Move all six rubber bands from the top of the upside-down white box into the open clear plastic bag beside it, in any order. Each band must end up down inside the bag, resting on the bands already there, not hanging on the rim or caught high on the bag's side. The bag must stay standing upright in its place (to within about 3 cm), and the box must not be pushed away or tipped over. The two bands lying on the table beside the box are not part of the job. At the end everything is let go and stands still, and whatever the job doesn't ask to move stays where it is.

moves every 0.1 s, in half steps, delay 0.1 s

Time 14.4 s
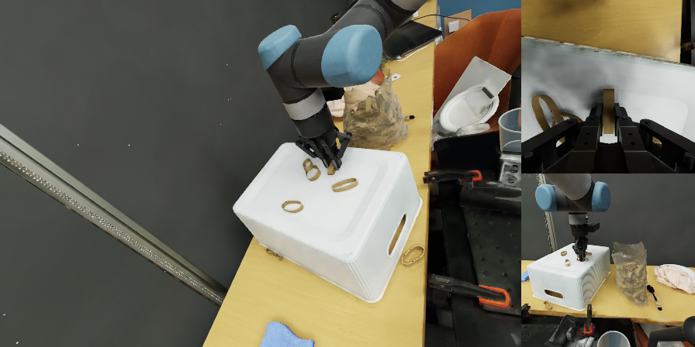C535 R494604367500600500585500447011

R500464500
R500460500
R499460503
R499472503
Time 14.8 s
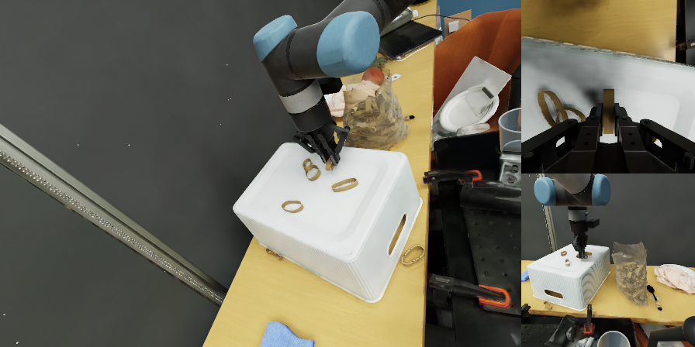C535 R495599367501600499585499447011

R499484503
R500492500
R500492500
R500492500
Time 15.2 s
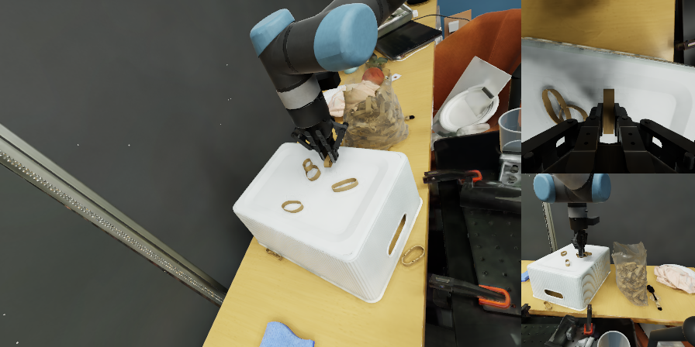C535 R494598367500600499585499447011

R500494500
hold
hold
hold
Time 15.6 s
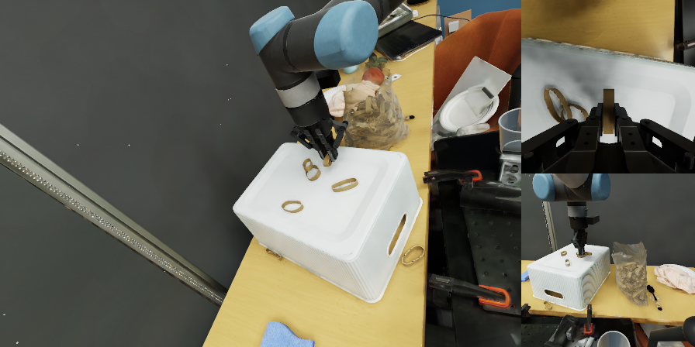C535 R494597367500600500585500447011

hold
R507490512
R523462541500496506490
R550424580503492514490
R578390610506488521490
R600370623508486523490
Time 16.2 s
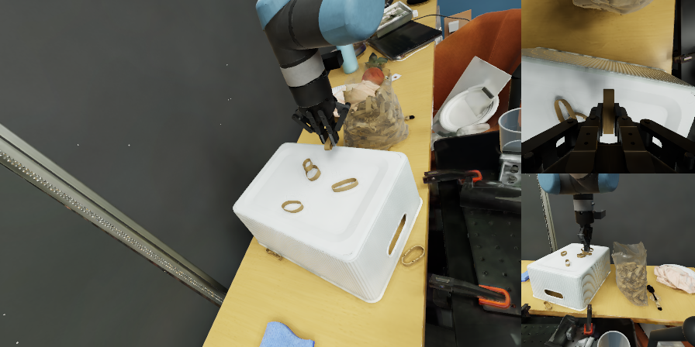C535 R502586378493600501587506450011

R611364619513484523490
R611372602514484521490
R596394578514488516490
R566428548510492509490
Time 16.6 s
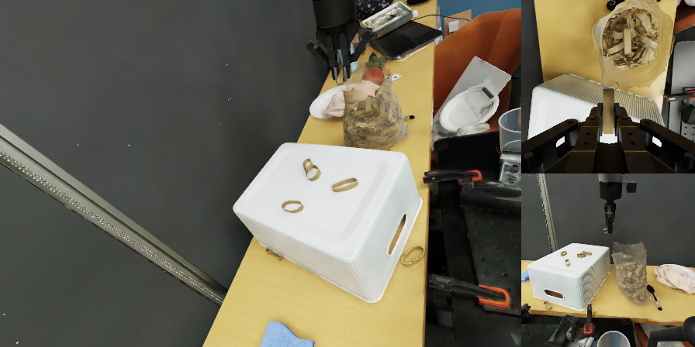C535 R521564397480598507589521460011

R532466523506498504490
R509490507
hold
hold
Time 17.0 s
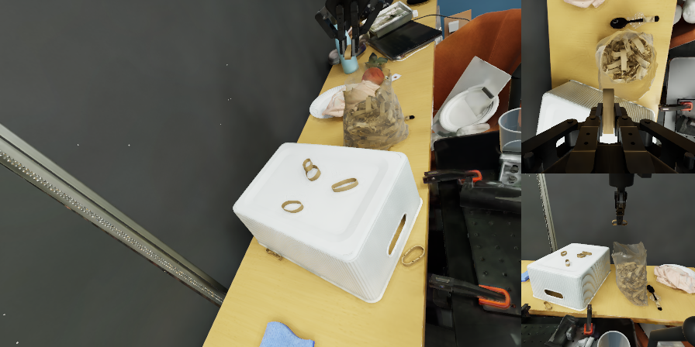C535 R525559400478597510589524462011

hold
R500522513
R502578535
R506648557500498500490
R512694564
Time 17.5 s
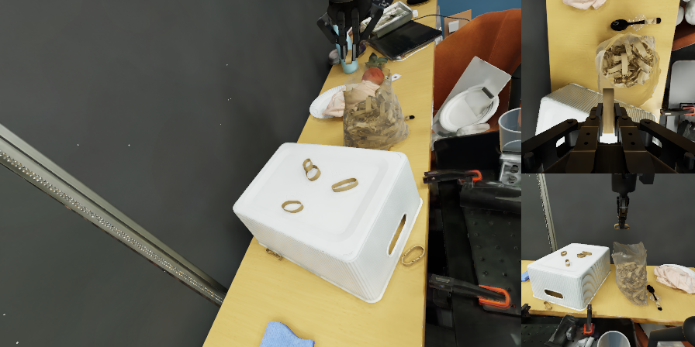C535 R525570405478597510589524462011

R518690551
R517642530
R510572511
R503526501
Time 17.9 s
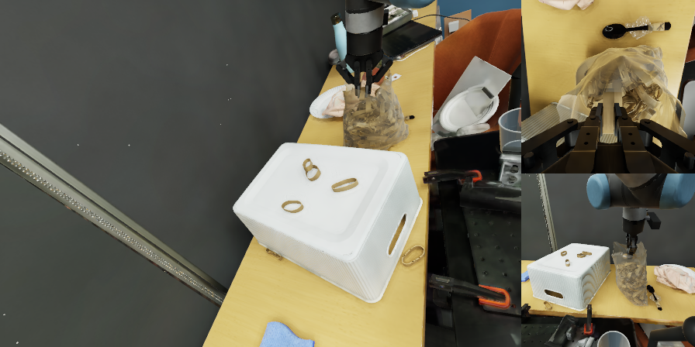C535 R528596412478597510589524462011

R499508498
R500508500
R500508500
R499508498
R499504498
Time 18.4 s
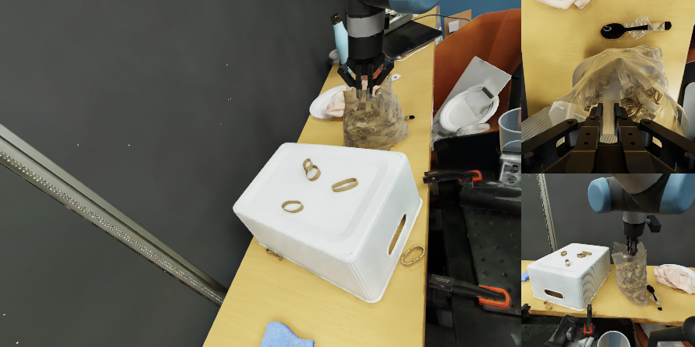C535 R528597412478597510589524462011

hold
hold
hold
R500500500500498500514
R500500500500498500506
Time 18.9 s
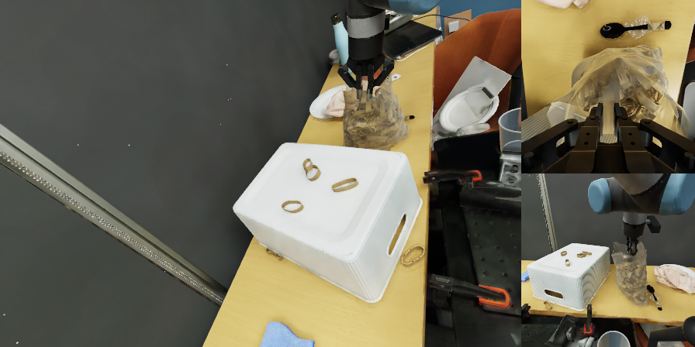C535 R528597412478597510589524462011

R500500500500498500506
hold
hold
hold
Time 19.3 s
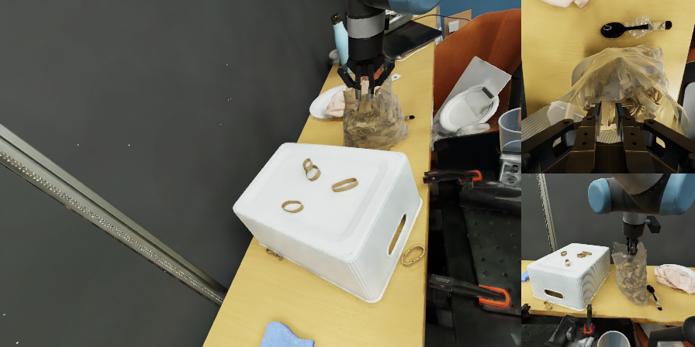C535 R528597412478597509590524463017

hold
R498478494
R492428479
R488366455
R487326435
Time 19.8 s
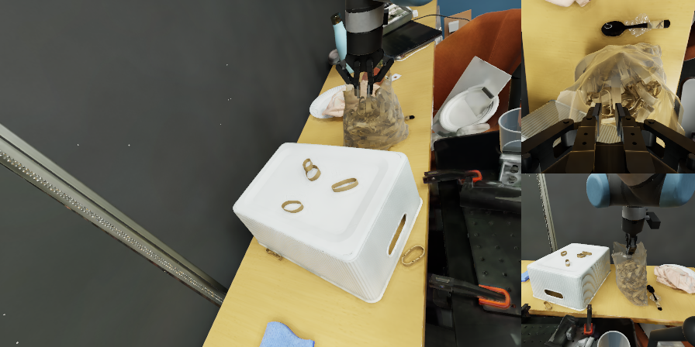C535 R527587408478597509590524463017

R490330425
R495374440
R497436469
R499478492
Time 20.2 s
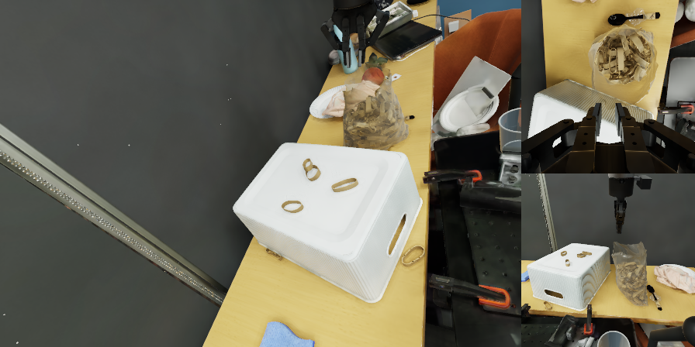C535 R526564398478597509590524463017

R499494498
R499494498
R499494498
R499496498
hold
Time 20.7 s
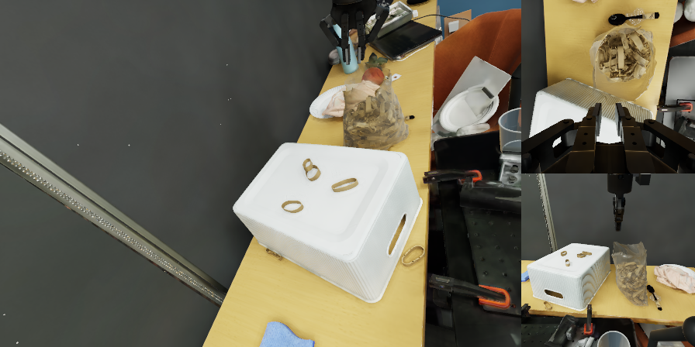C535 R526564398478597509590524463017

hold
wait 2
R480514497499496496500
R427550486494484489500
R355600465492468479500
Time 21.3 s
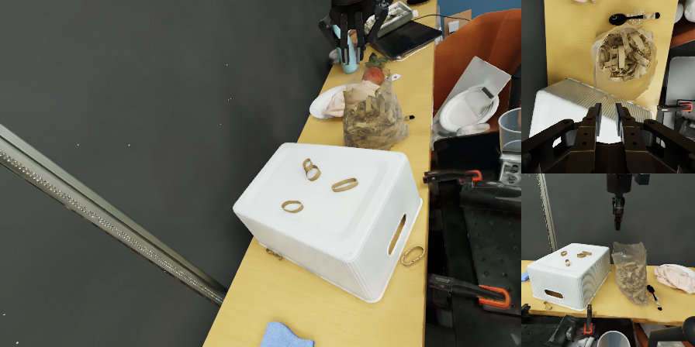C535 R522566397480598508591522466017

R302644436492456471500
R288664409493452469500
R315656399494456472500
R373614420498470482500
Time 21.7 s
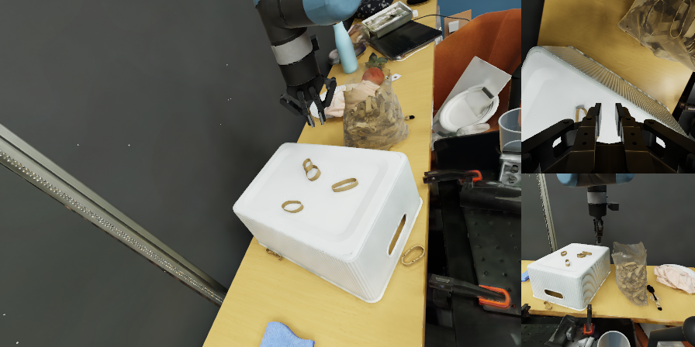C535 R487592383496600500600504492017

R442560457499486492500
R486518490
R501506502
R501504502
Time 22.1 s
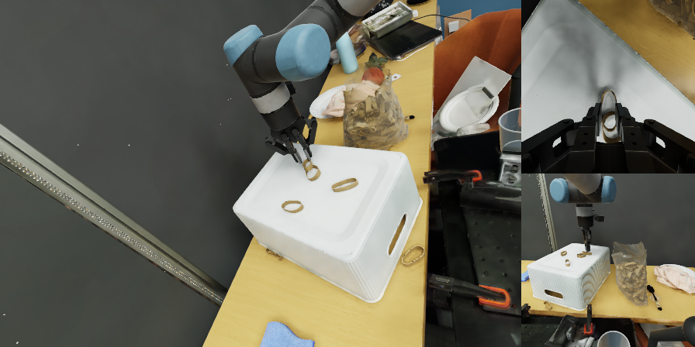C535 R479598377500600500600500498017

R501506502
R501506502
R501504502
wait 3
R500504500500498500517
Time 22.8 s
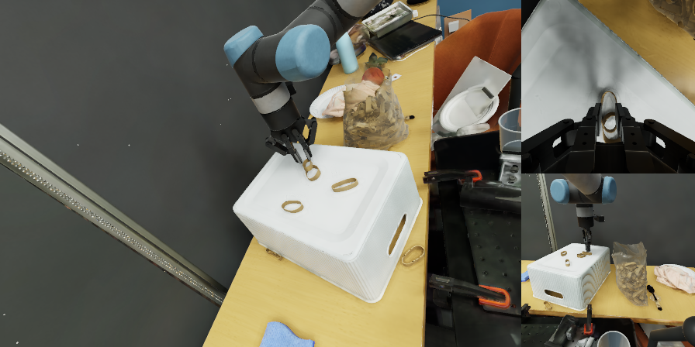C535 R479599378500600500600500498017

R502508499500496500517
R502514499500496500516
R502520499
R500522500
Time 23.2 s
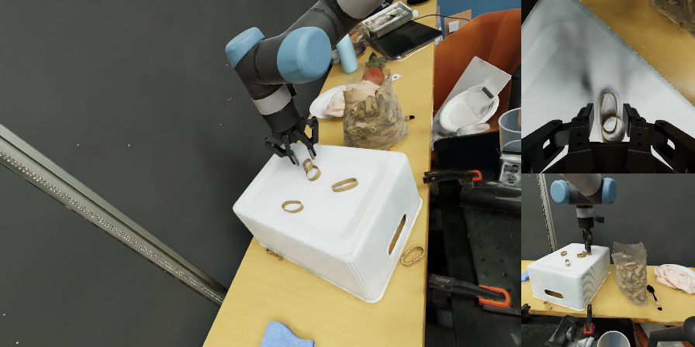C535 R479601378500600500600500500034

R500520500
R502518499
R502518499
R502514499
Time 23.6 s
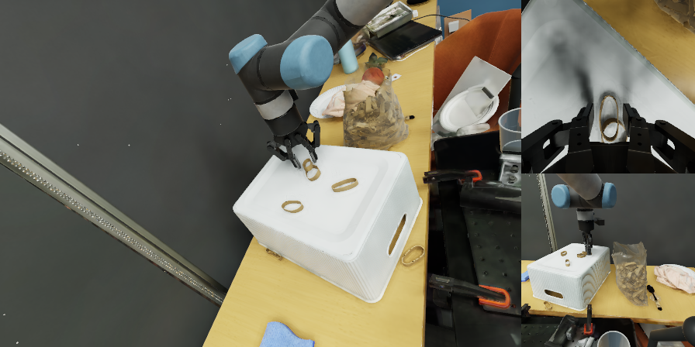C535 R479603378500600500600500500034

R502508499
R501504497
R502504499500500500494
R500502500500500500494
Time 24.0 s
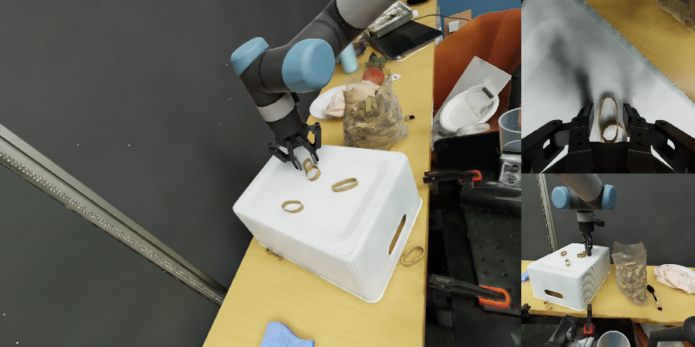C535 R479604378500600500600500500031

R500502500500500500482
R499500498500500500487
R499500498500500500488
R499498498500500500495
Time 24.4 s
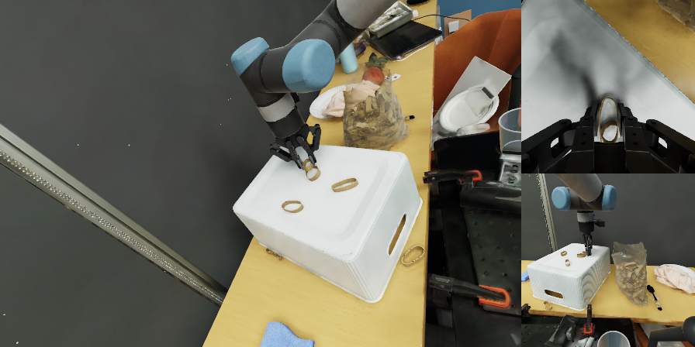C535 R479604378500600500600500500021

R499486498500500500495
R499474498500500500495
R500464500
R500470500
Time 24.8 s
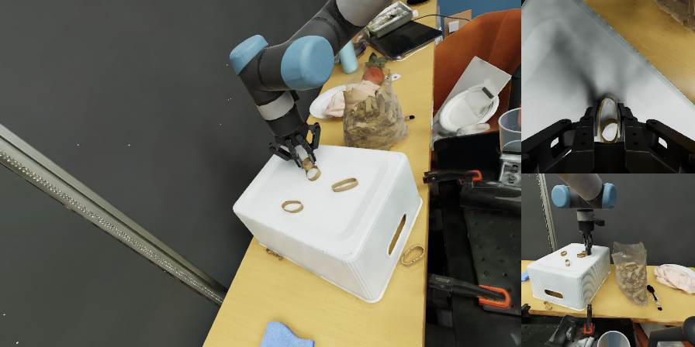C535 R480602378500600499600500500021

R498480501
R498488501
R498490501
R498490501
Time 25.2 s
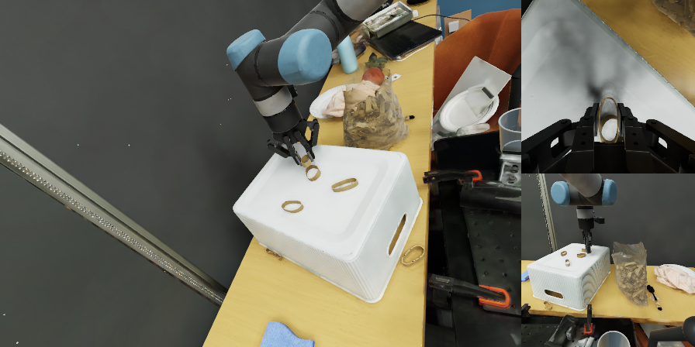C535 R480601378500600499600500500021

R498490501
R498492501
R500496500
hold
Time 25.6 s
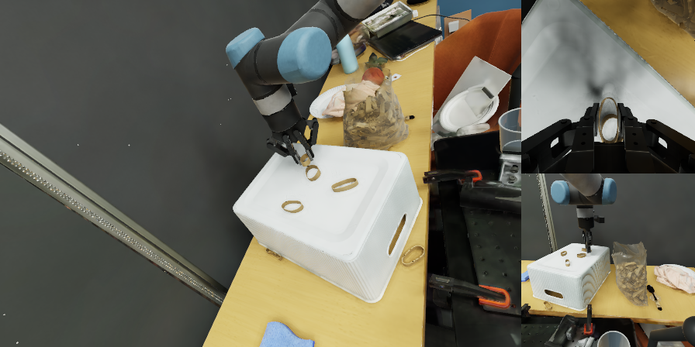C535 R479600378500600500600500500021

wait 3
R517482517497504499490
R564440558493512498490
R629384604487522498490
R686342626482530502490
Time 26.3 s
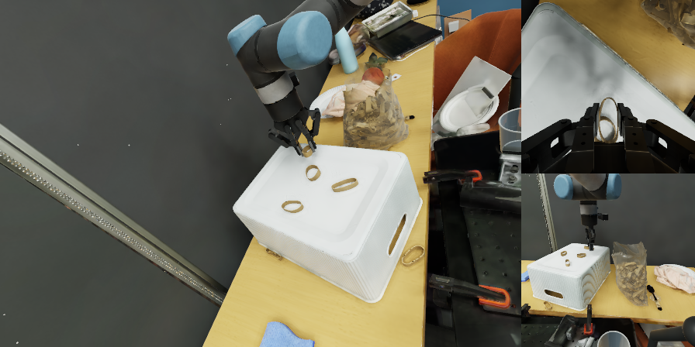C535 R489591386501600496600499494021

R709328613480532503490
R693344581482530504490
R635392545489520504490
R566448519494510502490
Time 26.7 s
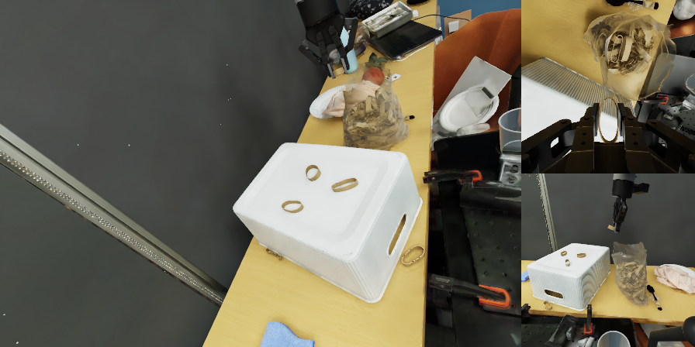C535 R523563402497599485597500476021

R518486504
hold
hold
hold
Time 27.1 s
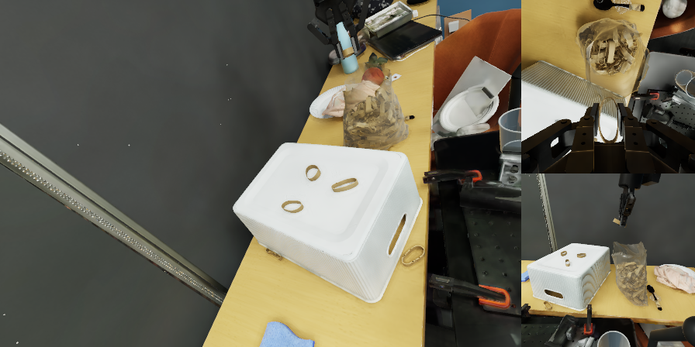C535 R525561402496599484597500475021

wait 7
R502524506
R508576516
R519640523
R528680520
R532674507
